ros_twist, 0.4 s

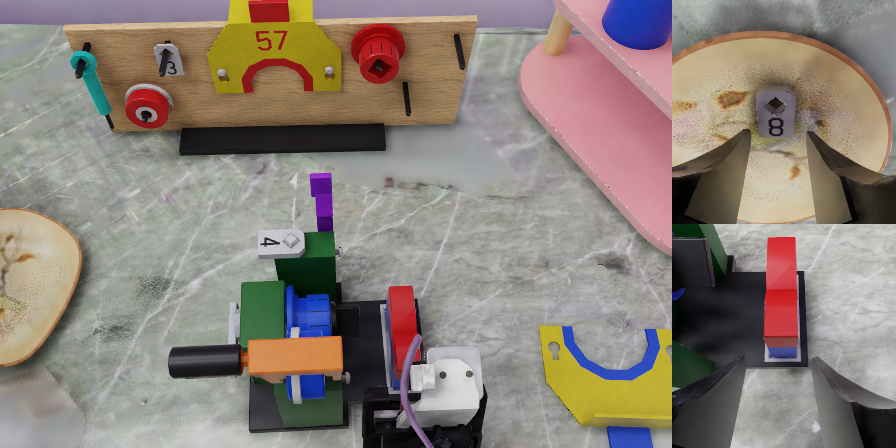R 186 -76 72, 93 5 -35, 5 -100 -1, 53. L 329 435 30, -10 25 -96, 90 43 2, 46. Camera 5 -10 706, 51 1 -86, 1 -100 -1

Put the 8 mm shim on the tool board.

right_twist: {linear: {x: 0.000, y: 0.000, z: 0.000}, angular: {x: 0.00, y: 0.00, z: 0.00}}
right_gripper: {position: 0.054}
left_twist: {linear: {x: -0.012, y: -0.004, z: -0.013}, angular: {x: -0.03, y: 0.04, z: 0.01}}
left_gripper: {position: 0.046}
